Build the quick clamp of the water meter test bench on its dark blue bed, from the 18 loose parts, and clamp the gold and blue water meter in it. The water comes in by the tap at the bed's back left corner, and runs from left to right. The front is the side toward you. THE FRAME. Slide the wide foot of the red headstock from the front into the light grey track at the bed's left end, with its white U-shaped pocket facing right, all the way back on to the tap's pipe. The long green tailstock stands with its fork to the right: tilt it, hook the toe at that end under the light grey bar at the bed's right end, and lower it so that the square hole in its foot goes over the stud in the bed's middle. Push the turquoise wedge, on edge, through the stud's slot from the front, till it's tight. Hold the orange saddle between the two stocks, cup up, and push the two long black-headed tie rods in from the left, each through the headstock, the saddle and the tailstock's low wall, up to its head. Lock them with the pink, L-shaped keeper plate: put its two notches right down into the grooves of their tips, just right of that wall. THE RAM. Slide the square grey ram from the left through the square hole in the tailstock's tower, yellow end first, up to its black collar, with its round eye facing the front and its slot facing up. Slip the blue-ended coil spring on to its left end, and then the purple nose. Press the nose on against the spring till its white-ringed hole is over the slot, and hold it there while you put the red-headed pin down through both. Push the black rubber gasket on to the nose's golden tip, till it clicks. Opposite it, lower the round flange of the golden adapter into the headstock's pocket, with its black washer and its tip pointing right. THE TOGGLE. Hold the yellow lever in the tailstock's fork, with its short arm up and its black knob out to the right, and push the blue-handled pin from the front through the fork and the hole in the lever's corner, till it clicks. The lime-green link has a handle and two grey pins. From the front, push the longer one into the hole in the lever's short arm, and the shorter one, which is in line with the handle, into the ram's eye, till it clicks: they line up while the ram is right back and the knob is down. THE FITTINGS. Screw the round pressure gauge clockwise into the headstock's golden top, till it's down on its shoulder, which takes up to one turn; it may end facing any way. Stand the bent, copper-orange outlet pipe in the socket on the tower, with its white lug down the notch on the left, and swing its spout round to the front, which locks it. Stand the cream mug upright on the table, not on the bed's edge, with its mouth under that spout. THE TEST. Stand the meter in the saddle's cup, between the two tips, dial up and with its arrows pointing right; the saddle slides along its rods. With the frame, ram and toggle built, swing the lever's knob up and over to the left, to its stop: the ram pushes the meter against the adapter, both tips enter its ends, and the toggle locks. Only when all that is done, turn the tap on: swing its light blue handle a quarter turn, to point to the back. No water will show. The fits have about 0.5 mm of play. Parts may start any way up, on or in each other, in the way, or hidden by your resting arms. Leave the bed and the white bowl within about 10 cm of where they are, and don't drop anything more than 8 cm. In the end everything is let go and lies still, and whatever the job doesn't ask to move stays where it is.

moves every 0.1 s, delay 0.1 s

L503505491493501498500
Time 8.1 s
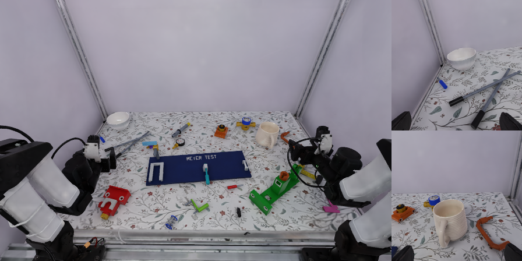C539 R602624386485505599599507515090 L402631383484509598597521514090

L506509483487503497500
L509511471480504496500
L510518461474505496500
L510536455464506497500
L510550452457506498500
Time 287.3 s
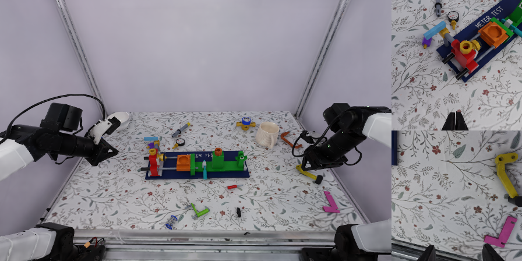C539 R599628353486598517598511517046 L432613360544574551576501435000

R547523478489514491500
R547525477489514491500
R545528479489513492500
R542530481490512493500
R537531483490510494500
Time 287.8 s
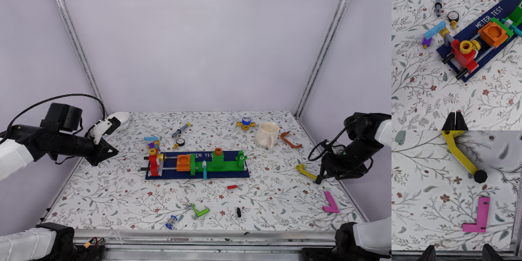C539 R615635348495599512600505494046 L432613360544574551576501435000

R527526486490507495500
R521524488491504495500
R517523489492503496500
R515524488492503497500
R514523488492502497500
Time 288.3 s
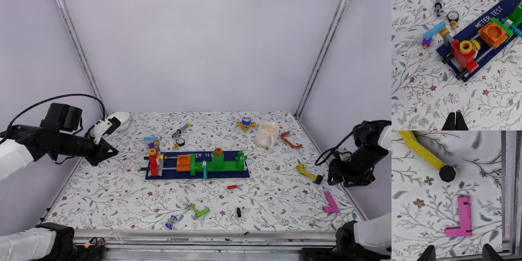C539 R623642346500600509599502483046 L432613360544574551576501435000

R511519489493501498500
R508517488493500498500
R506517487492500499500
R504518486491499499500
R504519485491499499500
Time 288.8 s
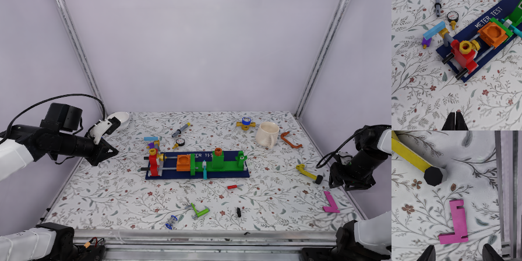C539 R625645346500600508598501481046 L432613360544574551576500435000

R504518484491499499500
R504515485491499499500
R504512486492499499500
R503510487492499499500
R503510487492499499500
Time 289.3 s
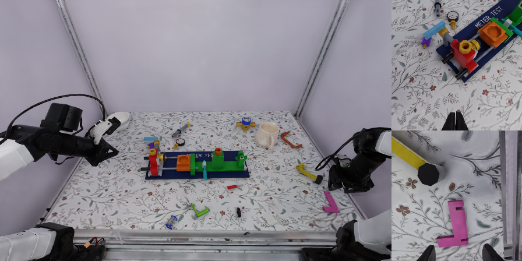C539 R625648345500600507598501480046 L432613360544574551576500435000

R503509487492499499500
R503509487492499499500
R502508488493499499500
R502505491495500499500
R501502495
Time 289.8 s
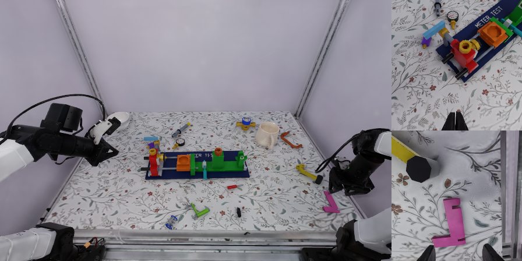C539 R626650343501600502598499481046 L432613360544574551576500435000

R500500497
R499500498
R499500498
R498500498
R498500499
hold
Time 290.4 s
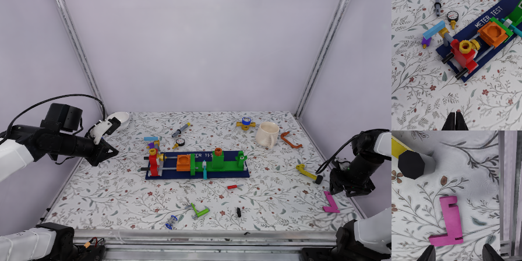C539 R627650342502600501598498481046 L432613360544574551576500435000

hold
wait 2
R498508505502495500500
R497515509503491500500
R498514509503491500500
R499515511503491500500
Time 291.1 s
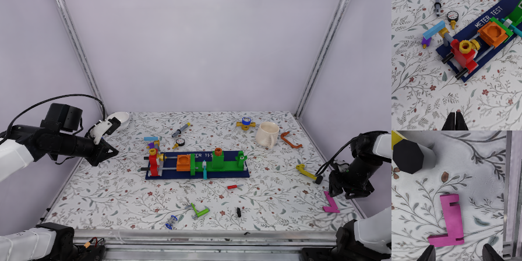C539 R626653341501600499599499483046 L432613360544574551576500435000

R499513512504492500500
R498514511503493500500
R498510510503494500500
R499508511504496500500
R500507510505497499500
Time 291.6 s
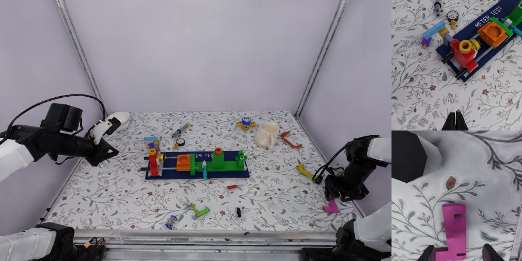C539 R625658341501600498599499490046 L432613360544574551576500435000

R500507509504497500500
R499508507503497500500
R499508507502498500500
R498508505
R498505506
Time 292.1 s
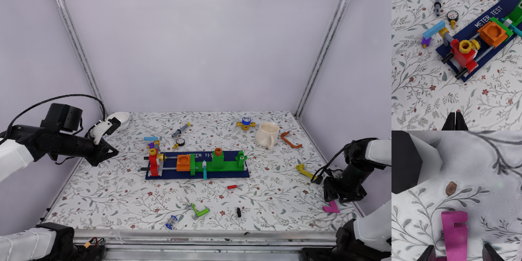C539 R625661341501600498600499491046 L432613360544574551576500435000

R499503507503498500500
R500501508503498500500
R500501508503499500500
R500500507
R500500507503499500500
R499500506
R499500505
R499500505
R499500505
R499500505
R499500505
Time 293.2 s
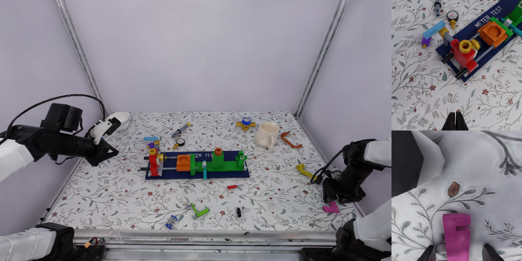C539 R625662341501600498600499492046 L432613360544574551576500435000

R499500505
R499500504
R499500505
R499500505
R499500504
R499500504
R500500504
R500500504
R500500504
R500500504
R500500504
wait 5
R500500499500500500460
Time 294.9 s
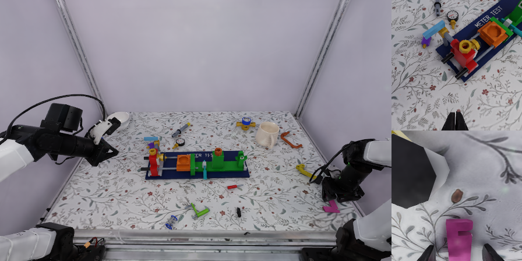C539 R625662343500600500600500492046 L432613360544574551576500435000

R499500500500500500460
R499500499500500500470
R499500498499500500480
R499500498499500500480
R499500498499500500480
R499500498
R499501498
R499500498
R499500498
R499500498
hold
R489490499499501504490 L510496499499502501500
R478479500499502507490 L520492497499505502500
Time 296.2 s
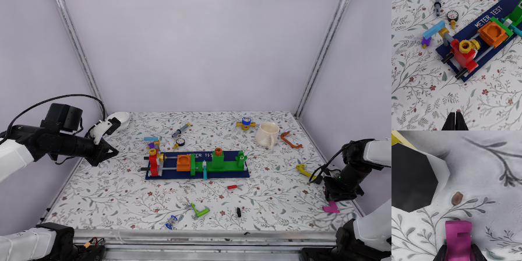C539 R625662343501600501600499493021 L432613360544574551575500434000

R477476500499502508490 L521491498499505502500
R471469503499502510490 L526482500501506502500
R469466507501502510490 L529478501502507502500
R463464508500501512490 L536475500502510502500
R471472505500501509490 L526481501502507502500
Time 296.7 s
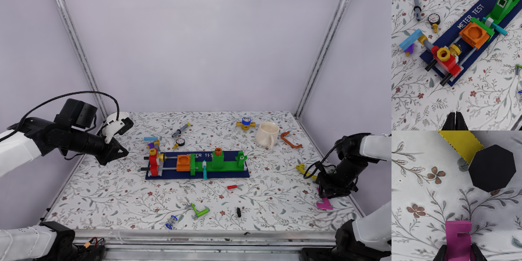C539 R615656344491600499599509495021 L443611358549577542565500424000

R470472505500502510490 L524482501502506502536
R467473505500502511490 L525483500501506502536
R460468509501501513490 L534479499502509502528
R468471509502502511490 L528481500502507501500
R467471509502502511490 L527482500502507501500
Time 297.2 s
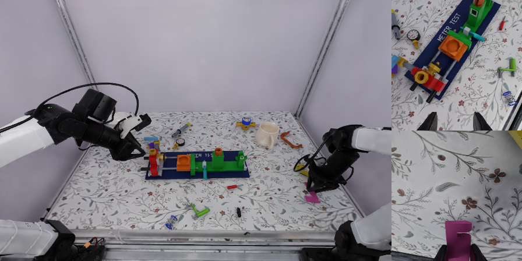C539 R602649346479598497598520497022 L457606356553578534553501415036

R465472510502502512490 L527482500501507501500
R458469512502501513490 L535479500502509502500
R466473511503501511490 L529483499502508501500
R466473511502502512490 L528484499502508502500
R464474511501502513490 L528484500502508502500
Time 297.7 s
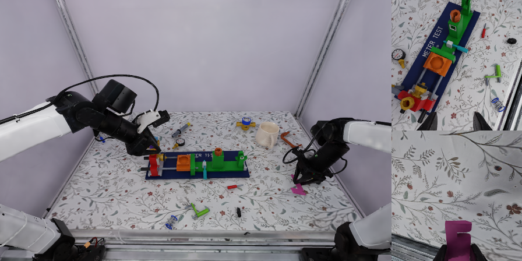C539 R589643350468595498595532500022 L470602355556579526541501409036

R458471514502501515490 L535480501503510502500
R463475512502501513490 L530484500503509501500
R463477511500501513490 L527487500503508501500
R462477512500501514490 L526487500503508501500
R456473516501500516490 L531484502503509500500
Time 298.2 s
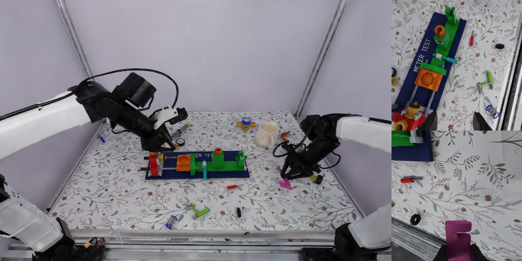C539 R577637352457590497590543502022 L482598354557580520530502405036

R463476515502500514490 L526486501503507500500
R462475515502501514490 L522489500503506500500
R460474515502500515490 L518491500502505499500
R454471516502500516490 L521490502503505499500
R462474516502500514490 L517491502503504498500
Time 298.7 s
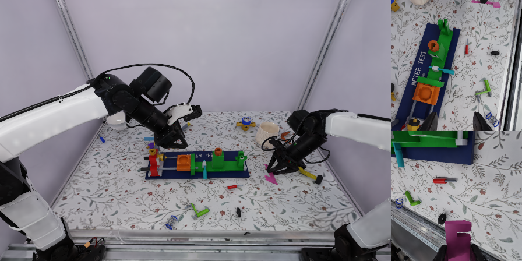C539 R563632354445584495584555504022 L491596355558580516523503403036

R461474516502500515490 L514494501502503499500
R459473516501500516490 L511496501502503499500
R453471517502499517490 L512495502502503499500
R461473515502499515490 L510496502502502499500
R461471516502499516490 L507494501502502499500
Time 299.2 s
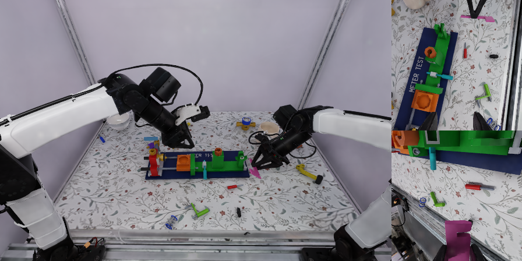C539 R549627356435576492576565505022 L496597355558580514520503402036

R459470516502499517490 L504492500502501498500
R452468517502498518490 L503490501503501498500
R460471514503498516490 L502491501503501498500
R460470515503499516490 L502491501503501498500
R459469516503499517490 L502491502502501498500
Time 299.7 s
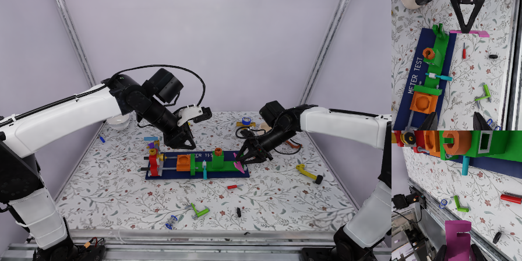C539 R535623359426566489566575506022 L497598355558581514519503402036

R452466517503498518490 L502492502
R460469515503498516490 L501495501
R460468515503498516490
R463468516503499516490 L499502499
R461467517504498516490 L499502500
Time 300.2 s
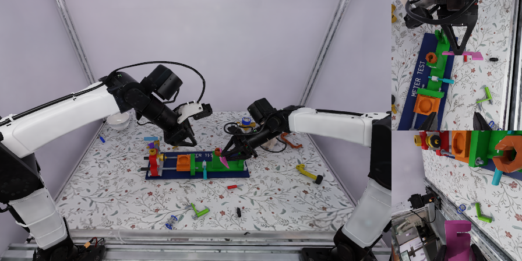C539 R522619361419557488556582506022 L498595356559579515518505402036

R466470514504498515490 L500502499
R471471513505498514490 L500502499
R476472513505499513490 L500502499
R478472512505499512490 L499502500
R479473511505498511490 L500502499
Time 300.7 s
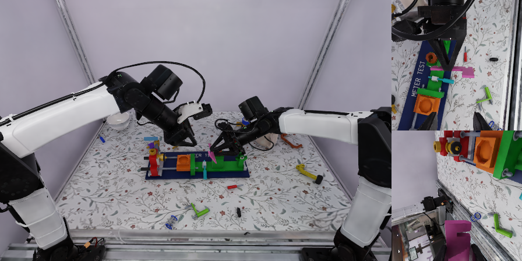C539 R513616364414548487548587506022 L498595355559579515518505402036

R482474510505498510490 L500502499
R486475509505498509490 L500502499
R487477508505498508490 L499502500
R487478508505498508490 L499502500
R485479507505498508490 L499502500
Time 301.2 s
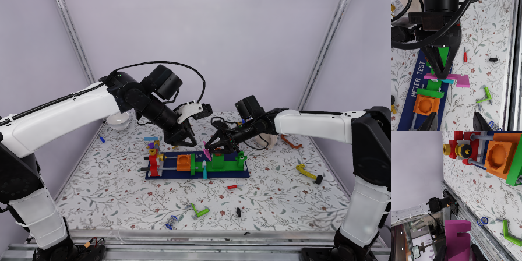C539 R508614365412545487544589506022 L498595355560579515518505402036

R486479507504498508490 L500502499
R489479507504498507490
R492479507505498507490
R494479507505498506490
R495479506505498506490
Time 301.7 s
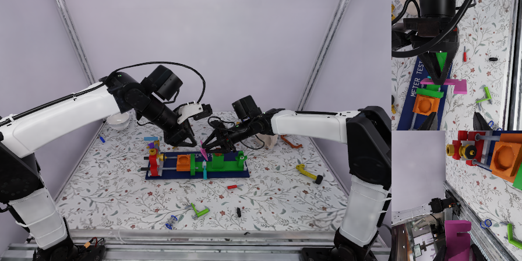C539 R506614366411543486543590506021 L498595355559579514518504402036

R495480506505499506490
R496483505504499505490
R498489503503499503490
R500493502
R500496501
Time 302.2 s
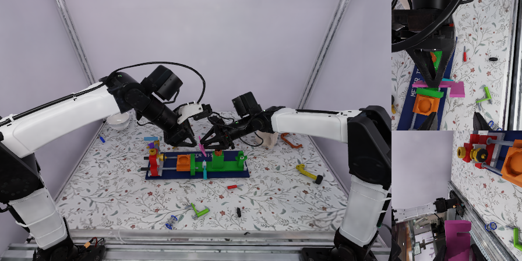C539 R504610367409539486538592510022 L498595355559579514518504402036

hold
R501502499
R501502500
R501502500
R501502499
R501502499
R501502499
R501502500
R501502500
R501502500
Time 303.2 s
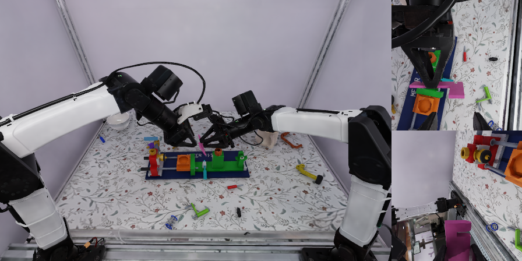C539 R504609367409539486537592512021 L498595355559579514518504402036

R501502499 L504504503501499499500
R500502499 L509508505
L512512505
L515510507502498498500
L512507507502498498500
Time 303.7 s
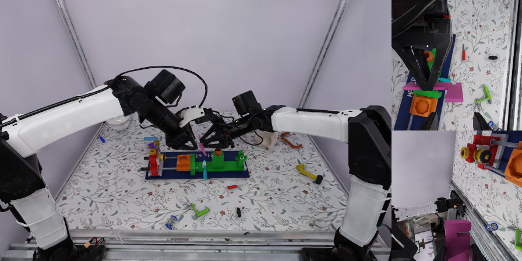C539 R504609367409539486538592512022 L499599355558580513517503402036

L511504508503498498500
L510502508503498497500
L509502508503498498500
L509503507502498498500
L508504507502498498500
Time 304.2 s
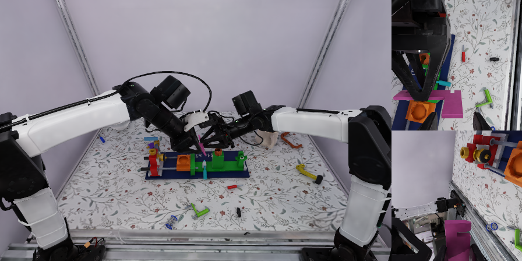C539 R504609367409539486538592512021 L501603355558580513517503402036

L508504506
L506502505
L506499506502498498500
L505496506502498498500
L504496506502498498500
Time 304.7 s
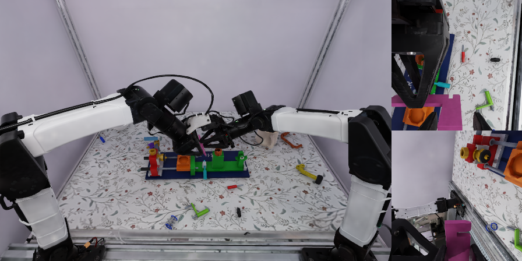C539 R504609367409539486538592512022 L503605355558581513517503402036

L504495506502498498500
L504494506503498498500
L504494505502499498500
L503495504
L503495503
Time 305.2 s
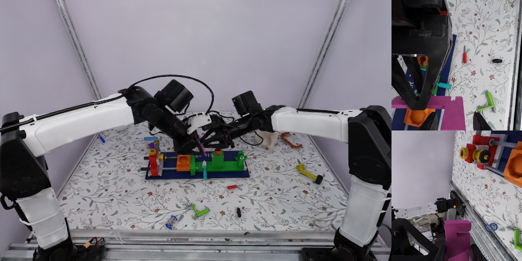C539 R504609367409539486538592512022 L503605356558580514518504402036

L502495502
L501495501
L500497500
hold
L500499500500500500464
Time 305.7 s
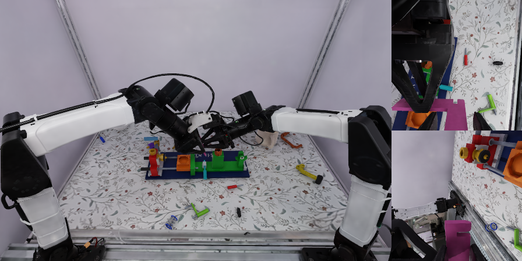C539 R504609367409539486538592511022 L504604357559580515519504402036

L500499500500500500464
L499500500500500500480
L499500500500500500482
L500500500500500500482
L500500500500500500482
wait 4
R501501498499500500514
R501502497499499499512
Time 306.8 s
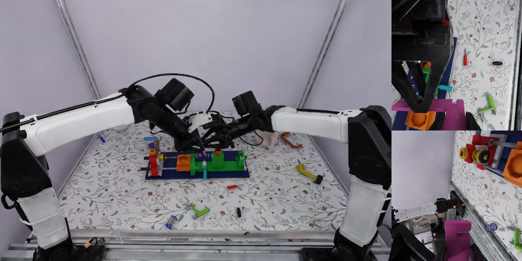C539 R504609367409539486538592511022 L504604357559580514518504402019

R506500499499499499511
R511496501
R514493501
R517489501502498502500
R527486505503500501500
